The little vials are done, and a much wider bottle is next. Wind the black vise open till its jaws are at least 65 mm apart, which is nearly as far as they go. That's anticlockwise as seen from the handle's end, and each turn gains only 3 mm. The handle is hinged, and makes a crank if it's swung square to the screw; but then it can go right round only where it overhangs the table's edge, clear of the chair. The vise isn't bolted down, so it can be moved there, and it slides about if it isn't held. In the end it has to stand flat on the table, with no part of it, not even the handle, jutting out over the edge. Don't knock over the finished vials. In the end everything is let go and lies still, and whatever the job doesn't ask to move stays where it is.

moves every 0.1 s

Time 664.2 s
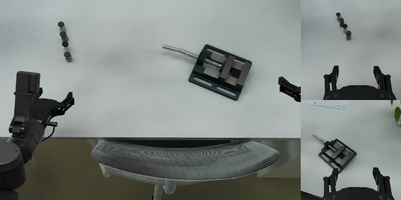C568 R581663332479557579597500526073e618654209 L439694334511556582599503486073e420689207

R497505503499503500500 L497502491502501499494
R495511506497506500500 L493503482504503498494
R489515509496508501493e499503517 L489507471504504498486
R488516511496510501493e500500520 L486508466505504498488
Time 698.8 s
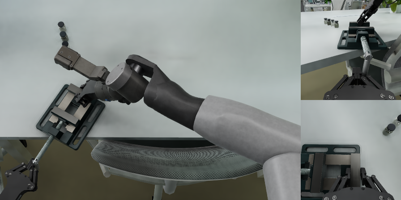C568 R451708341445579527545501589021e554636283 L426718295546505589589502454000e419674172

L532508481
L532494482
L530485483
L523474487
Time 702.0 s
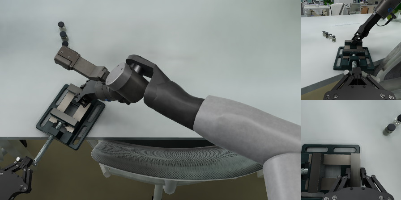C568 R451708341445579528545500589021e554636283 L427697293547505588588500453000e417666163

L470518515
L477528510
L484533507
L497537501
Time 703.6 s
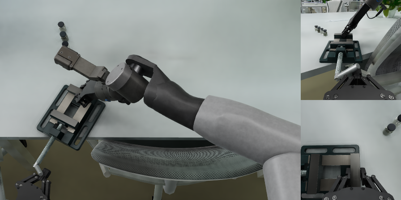C568 R451708341445579528545500589021e554636283 L437703287546506589589500454000e424664159

L477474511
L485485507
L495495503
hold
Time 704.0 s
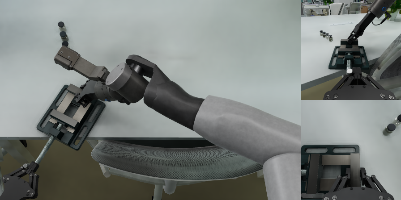C568 R451708341445579528545500589021e554636283 L432697290546505589589501454000e420663159

hold
hold
hold
L487500506
L474500512
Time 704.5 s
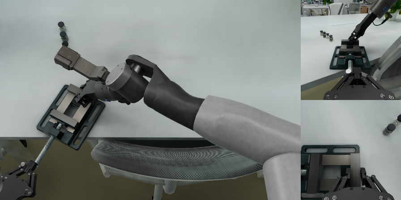C568 R451708341445579528545500589021e554636283 L429697291547505588588500453000e419664161

L469508515
L471516515
L477525511
L483530507
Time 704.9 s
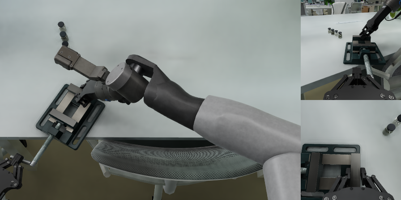C568 R451708341445579528545500589021e554636283 L419704296546505588589501454000e414669168

L495535502
L503537498
L515534491
L522529487
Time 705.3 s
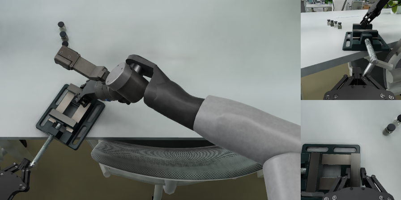C568 R451708341445579527545501589021e554636283 L421716295546505589589502454000e416673171

L528518484
L531510483
L532497482
L530488483
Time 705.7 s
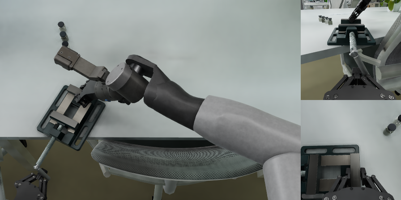C568 R451708341445579527545501589021e554636283 L432719289545506589589501455000e423672166

L525477486
L520471489
L509466495
L500464499
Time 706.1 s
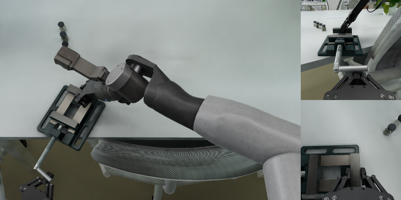C568 R451708341445579527545501589021e554636283 L438708286546507588589500454000e425666160

L489464505
L482468510
L478480512
L478489511
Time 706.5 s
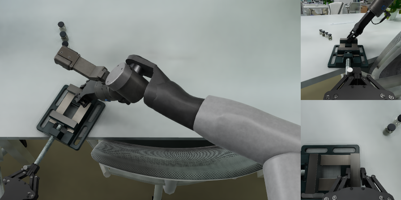C568 R451708341445579527545500589021e554636283 L431698289546506588589500454000e420663159

L480494510
L487497506
L490501504
L491504504
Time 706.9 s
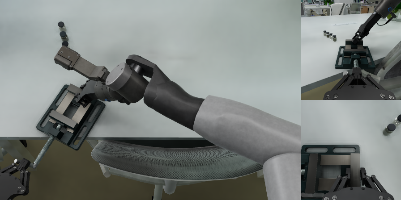C568 R451708341445579528545500589021e554636283 L426697292546505588589500454000e417664162

L490505505
L492504504
L493503503
L493503503
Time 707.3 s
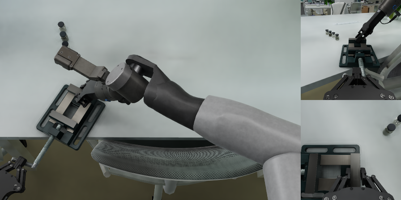C568 R451708341445579528545500589021e554636283 L423699293546505589589500454000e416666164

L493503503
L493503503
L496502502
hold
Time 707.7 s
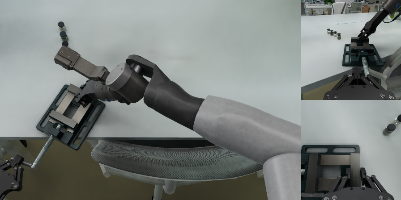C568 R451708341445579527545500589021e554636283 L421700294546505589589500454000e415666165

hold
hold
L503497498
L506494496
R504500504500503500500 L502495491
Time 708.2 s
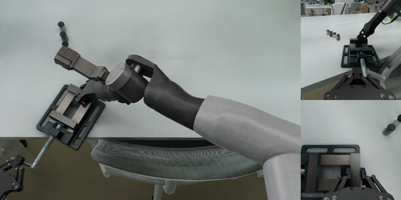C568 R451708341445579528545501589021e555637283 L422698293546505589589501454000e415665164

R509500508500506500500 L496497486
R518500515501510499500 L491498481
R525500521501513499500 L488498477
R528500523501514500500 L488499479
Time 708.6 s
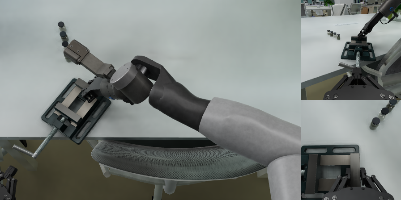C568 R457708346449579535557501582021e558639283 L419697286546505588589501453000e416661160

R528500522501514500500 L489500481
R526500519500513499500 L492500487
R523500516500511499500 L495501491
R519500513501509500500e507510496 L497500494
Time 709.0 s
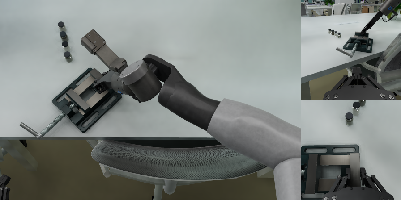C568 R466708352456579543570501572021e561641281 L416696281546505589589501454000e416659158

R516500511501508500500e506510496 L498501497
R514500509500507500500
R513500508500505500500
R512500508500504499500
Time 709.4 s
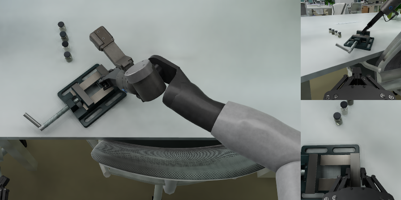C568 R469708355458579545575501566021e563644280 L416697281546505589589501454000e416658157

R510500507501504499500
R510500507501504499500
R510500507501504500500
R511500508501505499500
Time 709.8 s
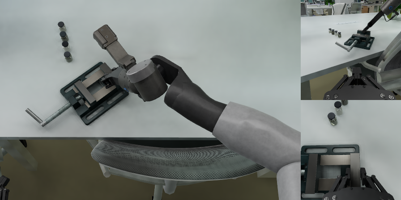C568 R472708356460579547577501563021e564644280 L416697281546505589589501454000e416658157

R510500507500504499500
R507500505
R505500504
R505500504
R505500504
R505500503
R505500503
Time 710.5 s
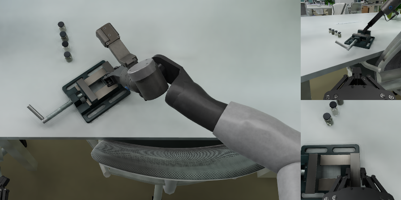C568 R473708357462579548579501562021e564644280 L416697281546505589589501454000e416658157

R504500503
R502500502
hold
hold
hold
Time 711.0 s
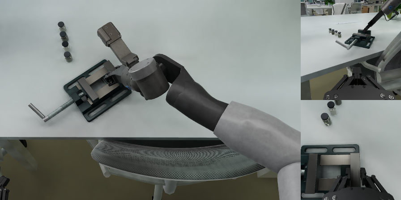C568 R474708357462579548579501561021e564644280 L416697281546505589589501454000e416658157

R500500500501500500518
R500500500501500500518
R499500499500500500512
R495500496
